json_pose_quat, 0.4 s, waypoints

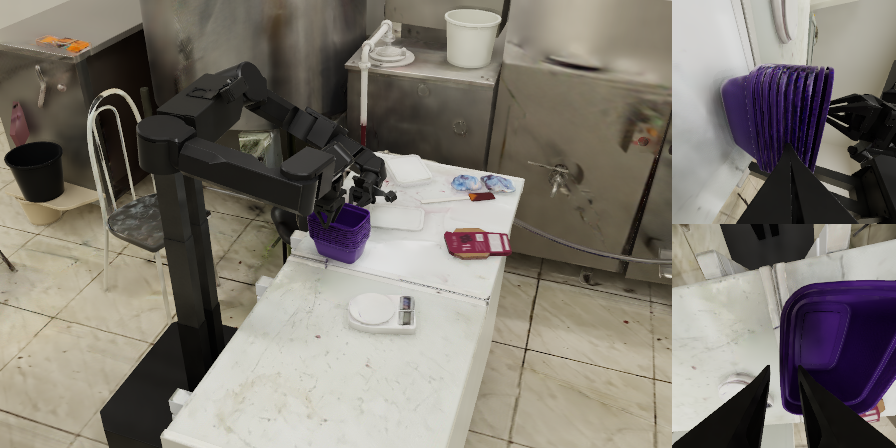R 344 42 149, 1 -1 -100, 16 99 -1, 31. L 367 173 115, -16 -92 -35, -6 -34 94, 0. Camera 934 -1451 1240, -29 77 -56, 93 36 0
{"right": {"position": [0.344, 0.042, 0.149], "rotation": [0.004, 0.082, 0.997, -0.006], "gripper": 0.031}, "left": {"position": [0.367, 0.173, 0.115], "rotation": [0.569, 0.818, -0.071, -0.048], "gripper": 0.000}}

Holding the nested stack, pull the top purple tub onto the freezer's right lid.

{"right": {"position": [0.343, 0.043, 0.147], "rotation": [0.000, 0.084, 0.996, -0.004], "gripper": 0.018}, "left": {"position": [0.366, 0.174, 0.115], "rotation": [0.567, 0.818, -0.075, -0.052]}}
